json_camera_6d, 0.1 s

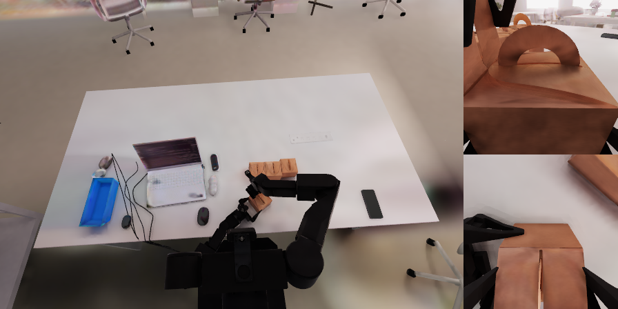R 141 207 1224, 1 44 90, 81 -53 26, 72. L 137 292 1272, 79 -50 35, 60 70 -37, 94. Camera 1311, -2 -45 -89
{"right": {"position": [0.141, 0.207, 1.224], "rotation": [-0.590, -0.722, 0.361, 0.808, -0.531, 0.257], "gripper": 0.072}, "left": {"position": [0.137, 0.292, 1.272], "rotation": [0.058, -0.506, -0.861, 0.604, 0.704, -0.373], "gripper": 0.094}}

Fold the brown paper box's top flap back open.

{"right": {"position": [0.141, 0.207, 1.224], "rotation": [-0.590, -0.722, 0.361, 0.808, -0.531, 0.257], "gripper": 0.094}, "left": {"position": [0.137, 0.292, 1.272], "rotation": [0.058, -0.505, -0.861, 0.604, 0.704, -0.373], "gripper": 0.089}}
